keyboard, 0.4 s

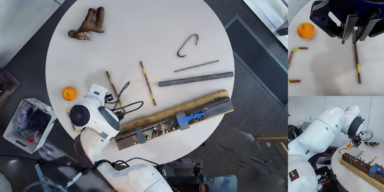R -211 982 -146, 0 100 0, 93 -1 37, 27. Camera 1100, -1 99 -13, 100 1 0

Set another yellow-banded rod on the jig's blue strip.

> d10 r4 w10 x1
